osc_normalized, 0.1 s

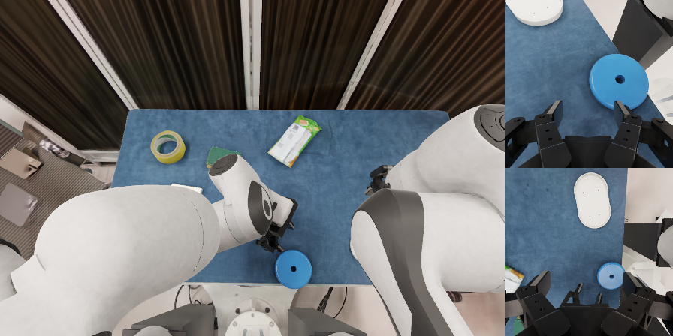R 322 -251 306, -2 -2 -100, -100 0 2, 85. L 309 -96 68, -31 -47 -83, -89 46 8, 60. Camera 194 -12 846, 38 2 -92, 3 -100 0

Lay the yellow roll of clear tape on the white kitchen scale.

[0.000, 0.000, 0.000, 0.000, 0.000, 0.000, -1.00, 0.096, 0.145, 0.007, 0.044, -0.028, -0.002, -0.41]
